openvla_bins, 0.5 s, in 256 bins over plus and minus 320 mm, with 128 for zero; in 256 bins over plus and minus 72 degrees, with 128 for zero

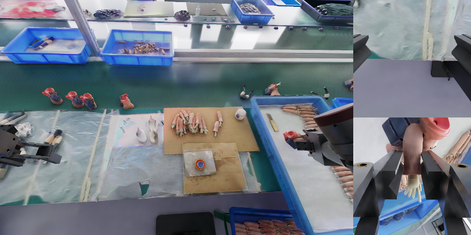R 480 86 529, 48 4 88, -11 -99 11, 18. L -370 122 392, -2 50 86, 100 -6 6, 82. Camera 563, 4 -53 -85

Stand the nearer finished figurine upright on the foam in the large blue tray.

130 128 130 151 120 154 0 128 128 128 128 128 128 253
